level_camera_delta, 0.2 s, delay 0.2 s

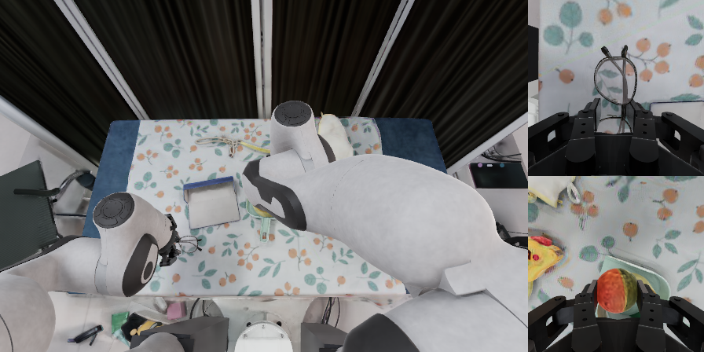R 40 765 314, 0 100 0, 17 0 -98, 39. L -271 788 136, 0 100 -1, -13 1 99, 29. Camera 871, -3 92 40, 100 3 0

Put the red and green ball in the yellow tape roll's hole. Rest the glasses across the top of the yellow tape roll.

R458510476500500500461 L500500500500500500471
